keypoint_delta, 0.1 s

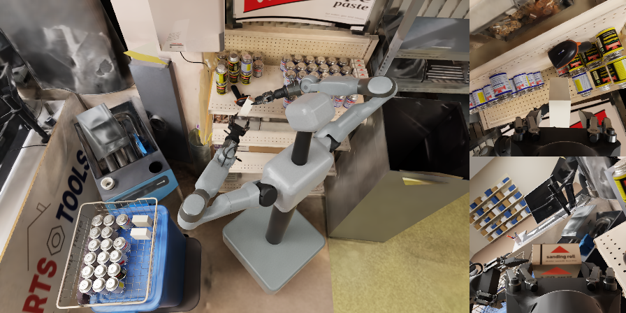R 93 1327 1128, -94 33 -11, 10 56 82, 75. L 41 1341 1044, 32 14 94, -87 -34 35, 64. Camera 1503, 0 86 51, 100 0 0

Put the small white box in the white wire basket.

R500500500504523534496477466 L507503517497498501504502497
